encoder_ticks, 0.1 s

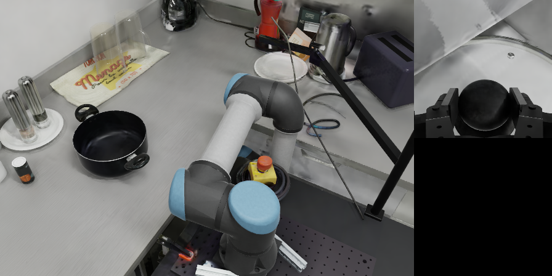R joints -261 -1 97 -201 -143 42, 524 15 -260, 27 -77 -57, -73 -56 40, 43. Camera -472 -156 981, 61 36 -71, 51 -86 0
-925,2034,3152,-238,416,2528,43

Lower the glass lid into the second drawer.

-926,2065,3117,-213,442,2699,3
